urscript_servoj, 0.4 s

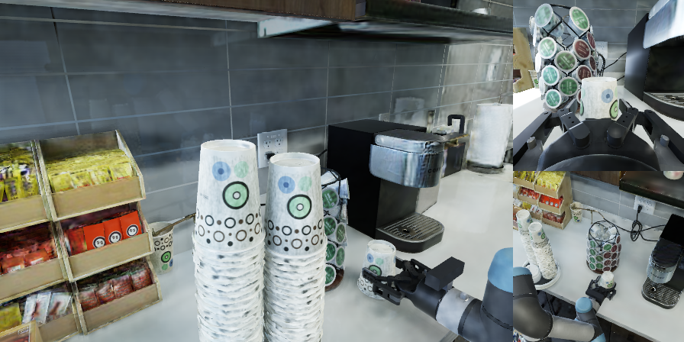R joints -220 -89 143 -54 49 -180, 515 -51 62, 100 0 -1, 0 -100 0, 85. Camera 147 505 503, 81 -50 -31, -53 -85 -3
servoj([-3.8461, -1.5476, 2.4974, -0.9461, 0.8632, -3.1432])
rq_move(1)

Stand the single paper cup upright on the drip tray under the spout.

servoj([-3.8329, -1.5343, 2.4809, -0.9439, 0.8757, -3.1432])
rq_move(4)
